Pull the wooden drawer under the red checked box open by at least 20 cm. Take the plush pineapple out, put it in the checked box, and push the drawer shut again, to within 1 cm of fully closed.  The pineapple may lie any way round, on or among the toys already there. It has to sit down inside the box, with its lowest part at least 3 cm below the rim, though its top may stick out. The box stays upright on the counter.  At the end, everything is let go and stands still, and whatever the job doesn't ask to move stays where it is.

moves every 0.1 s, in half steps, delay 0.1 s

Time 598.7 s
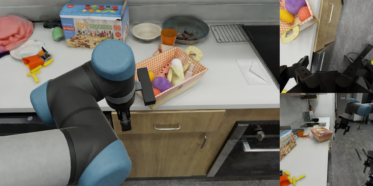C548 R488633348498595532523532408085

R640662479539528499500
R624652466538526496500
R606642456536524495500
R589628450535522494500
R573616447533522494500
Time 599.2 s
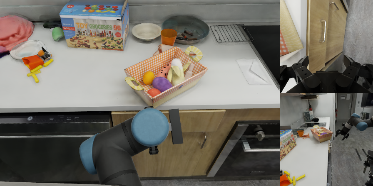C548 R512659346506585553510552415085

R556600445530520495500
R542586448526518495500
R531572450523514496500
R522560457519512495500
R514546465514508497500
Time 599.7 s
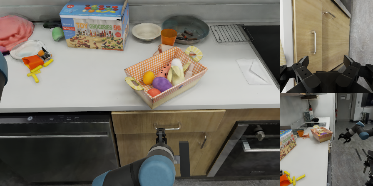C548 R521673339515576564504564423085

R509534473512506498500
R502524484507504499500
R498516488
R496510494
R495508496
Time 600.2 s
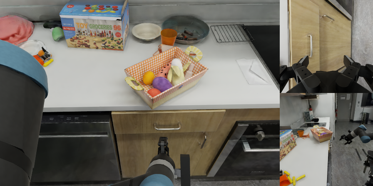C548 R523677335518572567504568427085

R495506496
R494506498
R496504499
R496504499
hold
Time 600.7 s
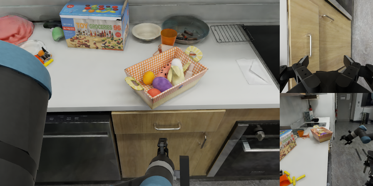C548 R523678335518571568503568427085

hold
hold
hold
hold
R502500512500500500460
R502504522500500500460
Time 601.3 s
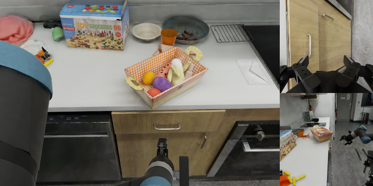C548 R523678335518571568503568427085

R504506534500500500460
R503508542
R503510546500500500460
R502510548500500500463
R504510549500500500476
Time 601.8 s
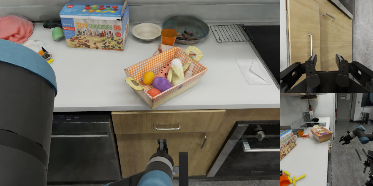C548 R523679339518571568502568427046

R504510549498500499479
R504510549498500499486
R503510551
R503510551
R503510551
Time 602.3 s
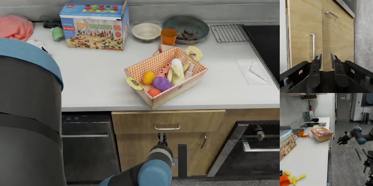C548 R523681346518572567502568427024

R501510550
R501510550
R501510550
R504510549
R504510549
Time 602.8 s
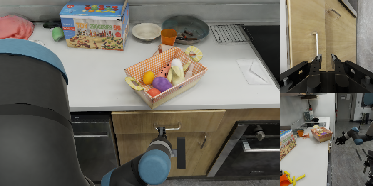C548 R523683353518572567502568427024

R504510549
R502508538
R502508538
R501508535
R503508531
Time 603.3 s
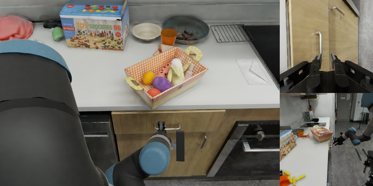C548 R524684359518572567502568427024

R503508531
R503510529
R504510527
R503510525
R504510523
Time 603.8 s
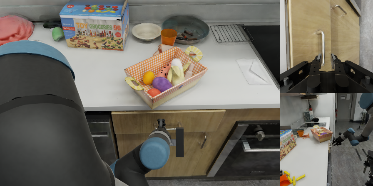C548 R524686364518572567502568427024

R503508520
R503508519
R503508519
R504508517
R502508516
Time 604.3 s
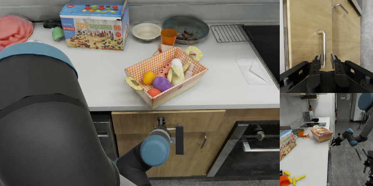C548 R524687366518572567502568427024

R502506512
R502504512
R503504510
R503504510
R503504510
